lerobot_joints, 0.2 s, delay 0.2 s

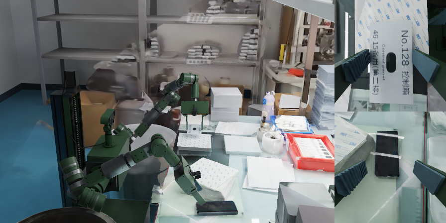R joints 68 46 -44 -67 125 82 3, 590 -538 80, 57 10 -82, 16 -99 0, 86. L joints -49 68 5 -70 -143 95 32, 536 173 64, 3 -42 -90, -100 0 -3, 77. Torso joints 155. Base. Camera 608 -1780 873, -11 93 -34, 99 12 0
{"right_j1.pos": 68.4, "right_j2.pos": 45.8, "right_j3.pos": -44.1, "right_j4.pos": -67.2, "right_j5.pos": 124.6, "right_j6.pos": 82.0, "right_j7.pos": 3.5, "right_grip.pos": 100, "left_j1.pos": -48.7, "left_j2.pos": 67.5, "left_j3.pos": 5.3, "left_j4.pos": -69.7, "left_j5.pos": -142.7, "left_j6.pos": 94.8, "left_j7.pos": 31.8, "left_grip.pos": 89, "t1.pos": 155.2, "forward.pos": 0.0, "left.pos": 0.0, "turn_left.pos": 0.0}

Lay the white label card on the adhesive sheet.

{"right_j1.pos": 68.4, "right_j2.pos": 45.8, "right_j3.pos": -44.1, "right_j4.pos": -67.2, "right_j5.pos": 124.6, "right_j6.pos": 82.0, "right_j7.pos": 3.5, "right_grip.pos": 100, "left_j1.pos": -48.1, "left_j2.pos": 77.6, "left_j3.pos": 6.1, "left_j4.pos": -65.7, "left_j5.pos": -143.4, "left_j6.pos": 89.5, "left_j7.pos": 28.0, "left_grip.pos": 83, "t1.pos": 155.2, "forward.pos": 0.0, "left.pos": 0.0, "turn_left.pos": -0.3}
